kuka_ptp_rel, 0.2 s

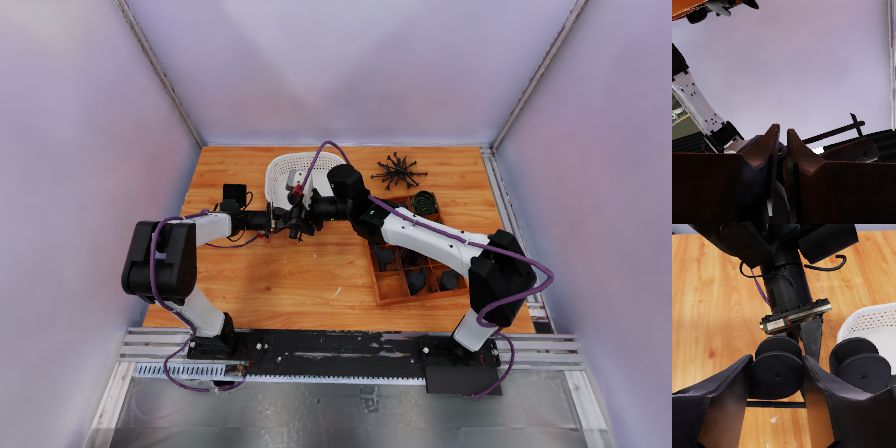R joints 49 99 75 4 -31 -16, 275 131 230, 14 94 -30, 99 -12 9, 40. L joints -2 97 46 -2 69 -108, 315 121 159, 17 -94 -28, 94 7 33, 3. Camera -110 -2 853, 51 3 -86, 2 -100 -2

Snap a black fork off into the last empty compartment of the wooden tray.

R: PTP_REL {A1 -0.21, A2 0.18, A3 0.00, A4 0.16, A5 -0.51, A6 -0.47}
R: GRIP(0.0)
L: PTP_REL {A1 0.12, A2 -0.20, A3 -0.36, A4 0.65, A5 0.00, A6 -0.28}
L: GRIP(0.0)
